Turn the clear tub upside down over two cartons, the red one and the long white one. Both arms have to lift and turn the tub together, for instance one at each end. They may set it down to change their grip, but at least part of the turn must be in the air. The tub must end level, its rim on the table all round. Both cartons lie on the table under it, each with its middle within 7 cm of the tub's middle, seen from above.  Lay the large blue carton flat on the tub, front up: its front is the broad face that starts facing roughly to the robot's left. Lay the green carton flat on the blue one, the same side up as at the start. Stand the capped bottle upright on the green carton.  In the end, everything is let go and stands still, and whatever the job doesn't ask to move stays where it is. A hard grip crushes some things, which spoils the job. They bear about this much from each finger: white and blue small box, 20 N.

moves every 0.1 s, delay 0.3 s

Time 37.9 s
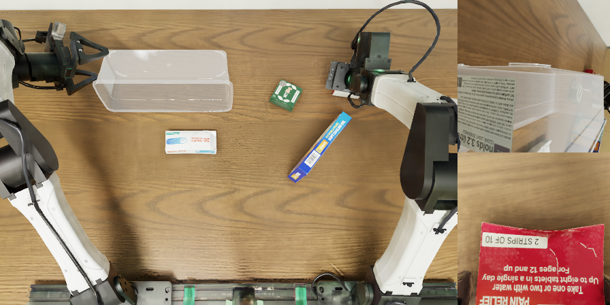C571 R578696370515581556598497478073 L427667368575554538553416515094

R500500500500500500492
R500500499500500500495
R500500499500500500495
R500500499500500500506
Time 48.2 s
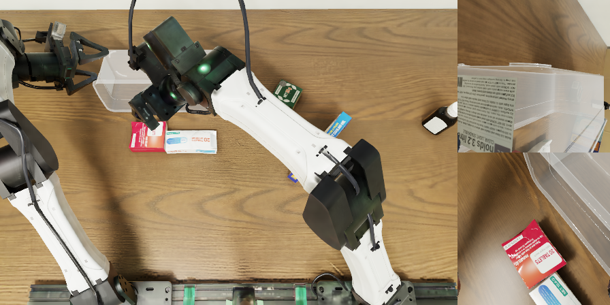C571 R463659334445580525565522573092 L427667368575554538553416515094

R534477522497520507500
R536476524497521507500
R538476525497522507500
R533476522498519506500
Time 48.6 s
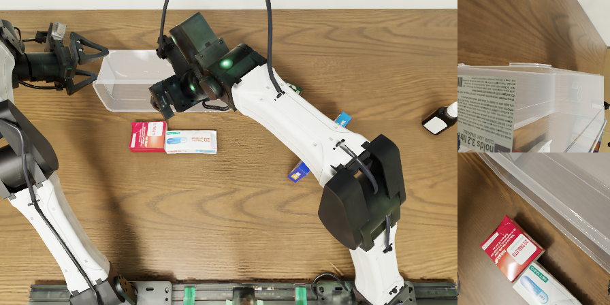C571 R473660340449580530577528557092 L427667368575554538553416515094

R536472524498521506500
R537470525497523507500
R533469521498520506500
R535467525498518509500
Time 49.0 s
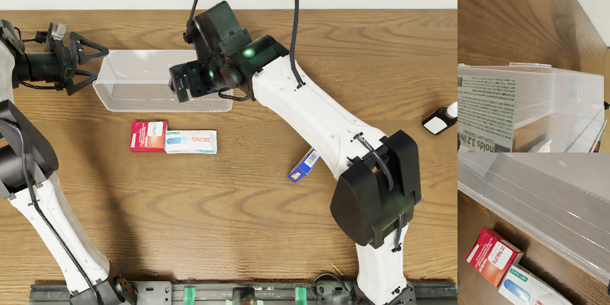C571 R481660346452581534585533542092 L427667368575554538553416515094

R535463528497517511500
R529462525499513511500
R522479524497508516500
R515501520493503520500
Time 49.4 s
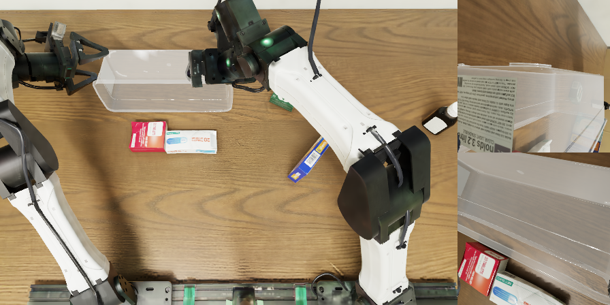C571 R491659352456582536590538523092 L427667368575554538553416515094

R510506513492501518500
R506523504488500516500
R498529498488499515500
R496527497489498515500
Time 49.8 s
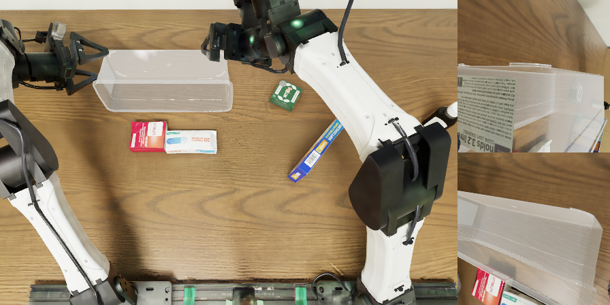C571 R497654360447575539584551516092 L427667368575554538553416515094

R499523497489499513500
R501517498491500512500
R501513499492501511500
R501511498493501509500
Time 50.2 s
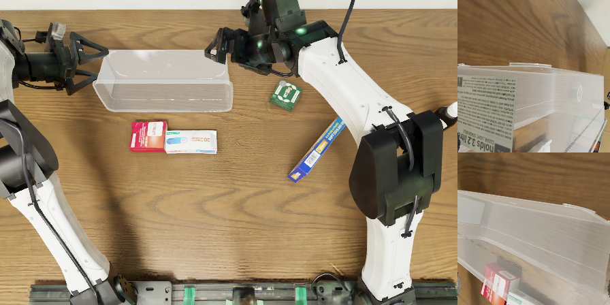C571 R495663360437571531577562513092 L427667368575554538553416515094

R502511498493501508500
R504511499494501507500
R504510500494501507500
R504511500494501506500
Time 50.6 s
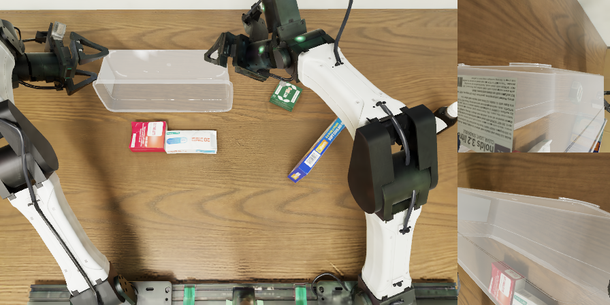C571 R494667360432567528572569511092 L427667368575554538553416515094

R504509500495501505500
R505506500496501504500
R506503501497501503500
R507502501497501503500
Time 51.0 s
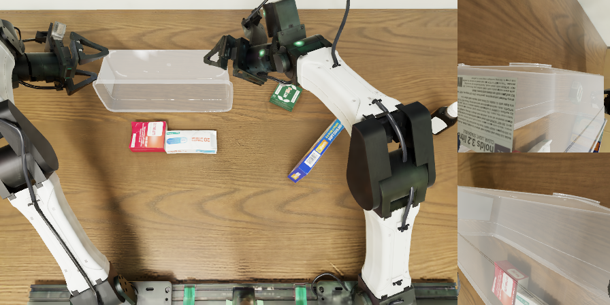C571 R493669359429565525569572509092 L427667368575554538553416515094

R507501502497501503500
R507502502497501503500
R505502501498501502500
R502501500
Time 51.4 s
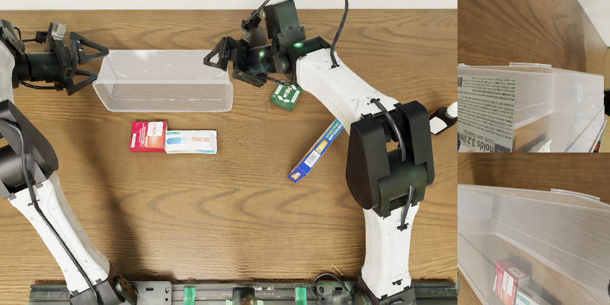C571 R493669359428565525568573508092 L427667368575554538553416515094

hold
hold
hold
hold
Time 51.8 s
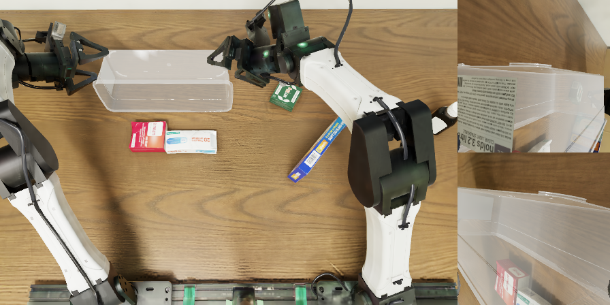C571 R494670360427564524567574506092 L427667368575554538553416515094

R491500502500499500500 L508501498
R483501503500497500500 L516502495500498500500
R476499504 L524501493
R472494502 L527489494
R468483494504494504500 L530477496500502495500
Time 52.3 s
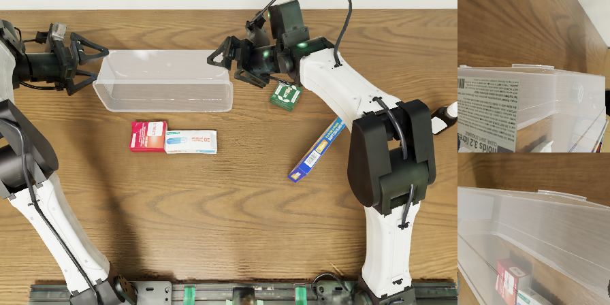C571 R494672360427564523567574505092 L427671368575554539553416515094

R469476489505491507500 L530476494499504491500
R466467484507489509500 L538468492501507488500
R462459479508487510500 L544459491504509486500
R463452467514484509500 L544448486514512489500
